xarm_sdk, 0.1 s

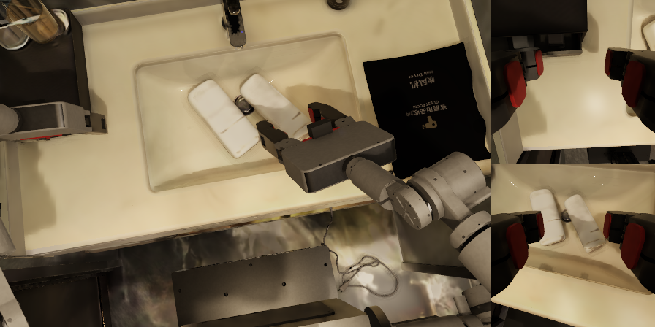R 476 -139 537, 55 19 -82, 20 -98 -10, 106. L 541 343 537, 21 -2 -98, -10 -99 0, 106. Camera 214 7 1536, 18 -3 -98, -17 -99 0
right.set_servo_cartesian([476.1, -138.9, 537.0, -173.3, -34.8, 7.7])
right.set_gripper_position(850)
left.set_servo_cartesian([541.2, 343.5, 536.8, -179.9, -12.3, -6.0])
left.set_gripper_position(850)

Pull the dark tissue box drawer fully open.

right.set_servo_cartesian([478.3, -141.1, 536.0, -173.4, -34.7, 7.6])
right.set_gripper_position(848)
left.set_servo_cartesian([545.3, 343.6, 529.2, -179.4, -12.3, -5.6])
